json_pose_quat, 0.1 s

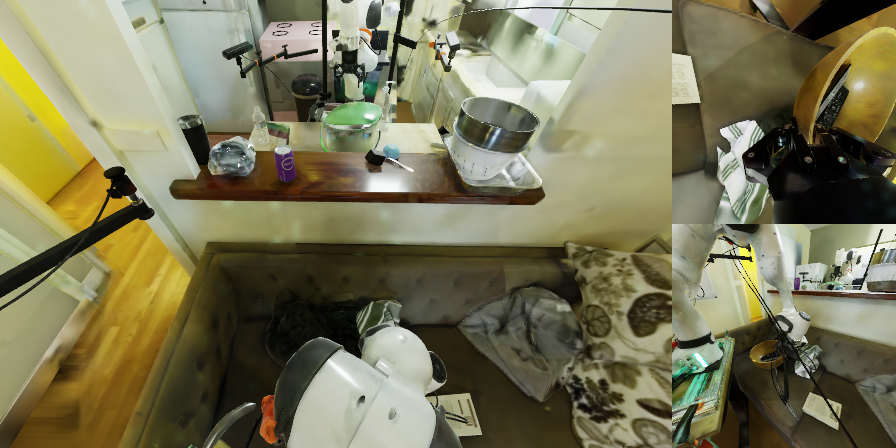R 416 -17 -53, -21 29 -93, -58 73 36, 18. Camera 225 -2 967, 56 35 -75, 53 -85 0
{"arm": {"position": [0.416, -0.017, -0.053], "rotation": [0.053, 0.325, -0.928, -0.175], "gripper": 0.018}}

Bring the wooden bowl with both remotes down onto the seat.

{"arm": {"position": [0.379, -0.013, -0.086], "rotation": [0.085, 0.377, -0.901, -0.200], "gripper": 0.000}}
